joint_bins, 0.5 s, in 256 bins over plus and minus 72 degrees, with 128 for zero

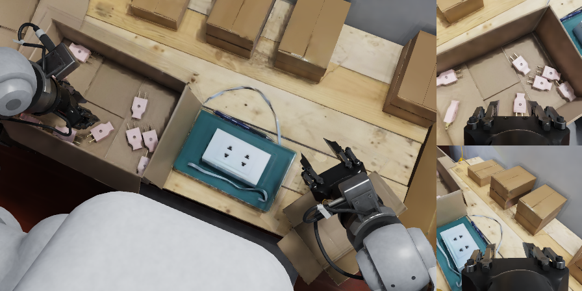R joints -83 25 21 136 37 -41 -8, 349 -129 191, 51 48 -72, 77 -62 13, 45. L joints 121 2 -50 -127 -84 41 -13, 275 285 92, 18 -19 -97, -51 -86 7, 45. Camera 95 -55 1256, 18 8 -98, 39 -92 0

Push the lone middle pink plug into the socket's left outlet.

225 143 42 107 108 130 88 129 132 164 132 137 105 123 134 127
